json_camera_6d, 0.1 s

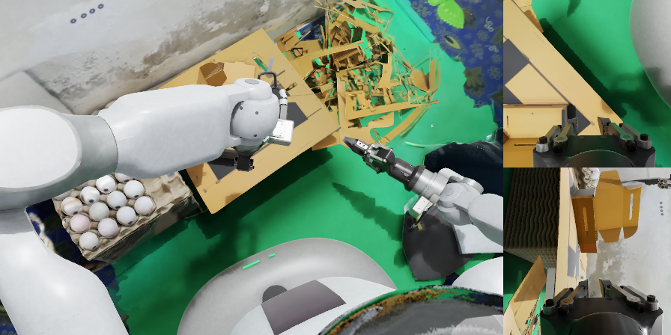R 236 -67 1074, -82 -51 26, -10 -32 -94, 17. L -15 -15 963, -4 24 97, -12 96 -24, 29. Camera 1245, 0 -27 -96
{"right": {"position": [0.236, -0.067, 1.074], "rotation": [-0.563, 0.799, -0.213, -0.100, -0.322, -0.941], "gripper": 0.017}, "left": {"position": [-0.015, -0.015, 0.963], "rotation": [0.992, 0.126, 0.007, -0.121, 0.962, -0.244], "gripper": 0.029}}

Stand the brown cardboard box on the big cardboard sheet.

{"right": {"position": [0.236, -0.067, 1.074], "rotation": [-0.562, 0.799, -0.213, -0.099, -0.321, -0.942], "gripper": 0.018}, "left": {"position": [-0.014, -0.008, 0.955], "rotation": [0.989, 0.147, 0.013, -0.139, 0.960, -0.244], "gripper": 0.030}}
